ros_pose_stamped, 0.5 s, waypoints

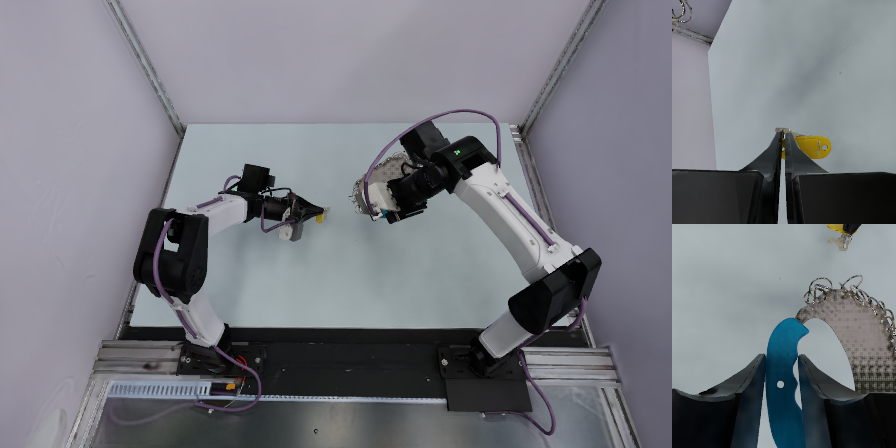R 281 -88 242, 6 54 -84, 85 41 33, 27. L 351 82 122, 0 -95 -30, -61 24 -75, 2. Camera -171 14 939, 51 2 -86, 2 -100 -2
right_pose: {position: {x: 0.2807, y: -0.0877, z: 0.2423}, orientation: {x: -0.475, y: -0.834, z: -0.260, w: 0.110}}
right_gripper: {position: 0.0267}
left_pose: {position: {x: 0.3512, y: 0.0823, z: 0.1221}, orientation: {x: 0.261, y: -0.763, z: 0.560, w: 0.191}}
left_gripper: {position: 0.0016}

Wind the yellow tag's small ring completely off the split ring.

right_pose: {position: {x: 0.3197, y: -0.0270, z: 0.2323}, orientation: {x: -0.534, y: -0.747, z: -0.347, w: 0.190}}
right_gripper: {position: 0.0000}
left_pose: {position: {x: 0.3602, y: 0.1424, z: 0.1221}, orientation: {x: 0.407, y: -0.733, z: 0.504, w: 0.208}}
left_gripper: {position: 0.0000}
